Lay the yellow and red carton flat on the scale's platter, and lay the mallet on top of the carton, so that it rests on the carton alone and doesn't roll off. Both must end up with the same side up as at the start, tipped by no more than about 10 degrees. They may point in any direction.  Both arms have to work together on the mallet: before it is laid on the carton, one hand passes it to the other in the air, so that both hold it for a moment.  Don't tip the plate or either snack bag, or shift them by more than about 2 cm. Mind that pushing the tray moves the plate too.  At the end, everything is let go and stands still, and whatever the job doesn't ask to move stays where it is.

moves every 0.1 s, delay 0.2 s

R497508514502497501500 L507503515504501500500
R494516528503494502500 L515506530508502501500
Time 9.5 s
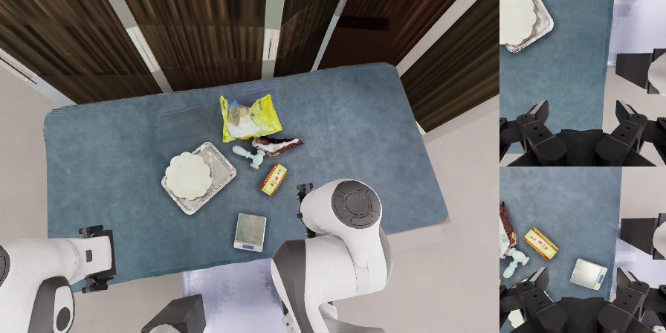C576 R535680267498600501518501402085e557595150 L410680241501600498521497402085e435594127

R490535543502486503500 L530515546507505500500
R487553552499480504500 L544524555504507498500
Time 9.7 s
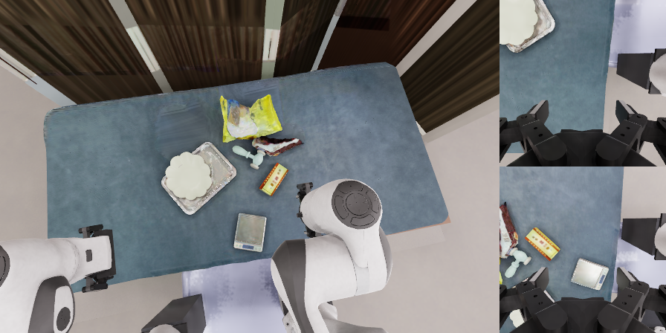C576 R534680271497600504521505402085e557594152 L411680245500600502520502402085e435593128

R484568559496472505500 L554532561501509497500
R483576564493467505500 L557536567499510496500
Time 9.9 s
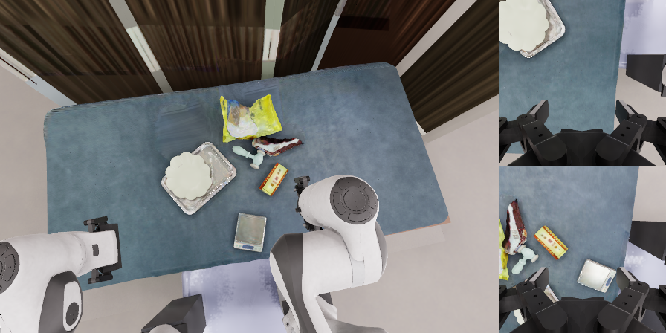C576 R533684275496600506528507404085e557592158 L415681250500600505516505401085e434592132

R483580567492464505500 L558537571498511495500
R483581570492463504500 L557537573498512495500
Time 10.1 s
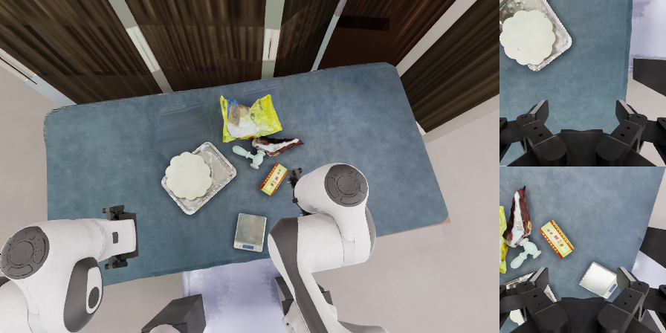C576 R531694283492600504543507410085e556588171 L424686259501600506510506401085e432589141

R483582567493465503500 L556537574498513494500
R484582564493467502500 L557537574498514494500
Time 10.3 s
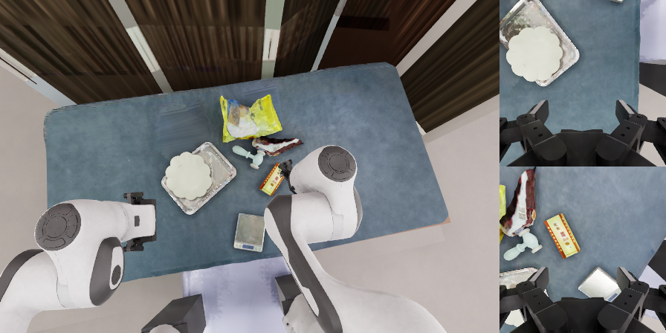C576 R528707293489599497562505422085e551587193 L434692271504600505503505400085e430587155

R486574548494474501500 L557537574498516494500
R488566534496481501500 L557537574498517494500
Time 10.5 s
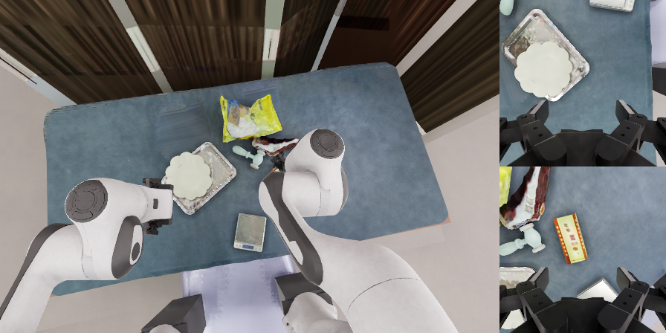C576 R527716299489599494571504430085e547589204 L440695278505600505497505400085e430587165

R491545515495488501500 L557538573497517494500
R493526501494493501500 L557539571497517494500
